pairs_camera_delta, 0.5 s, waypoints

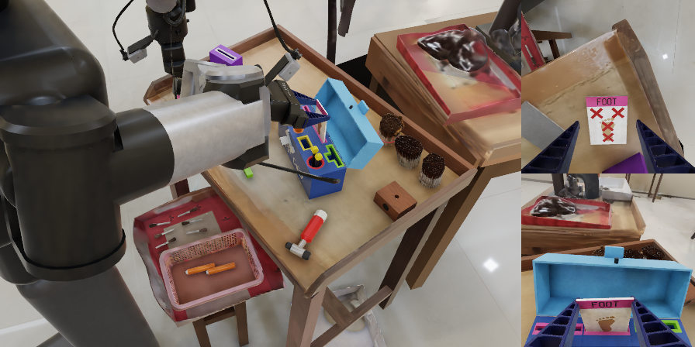R 132 -140 1002, 91 0 42, 31 67 -68, 55. L -215 -239 1212, -4 62 78, -22 -77 60, 65. Camera 853, 0 -62 -79

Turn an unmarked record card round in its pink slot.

R: position x=+1 y=+17 z=+6 rotation rx=+6.5 ry=-1.9 rz=+1.1 grip=-41 | L: position x=+0 y=+0 z=+0 rotation rx=+0.0 ry=+0.1 rz=+0.1 grip=+1
